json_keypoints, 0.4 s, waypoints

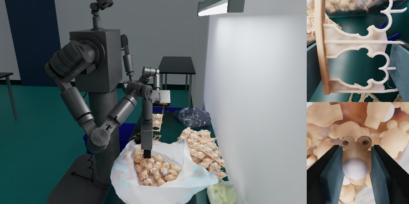R 302 -357 162, -1 1 -100, -9 100 1, 23. L 313 10 187, 8 -69 -72, -99 -14 2, 56. Camera 418 -1214 715, -10 93 -34, 99 10 0
{"right": {"points": [303.0, -358.3, 282.5, 304.3, -378.5, 162.2, 300.3, -335.5, 162.7]}, "left": {"points": [303.1, 92.3, 273.8, 275.3, 4.6, 187.8, 350.8, 15.1, 186.4]}}

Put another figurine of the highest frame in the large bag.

{"right": {"points": [302.8, -361.7, 276.4, 302.9, -370.3, 156.3, 301.2, -350.3, 156.6]}, "left": {"points": [303.1, 92.2, 273.8, 295.6, 7.4, 187.4, 330.5, 12.3, 186.8]}}
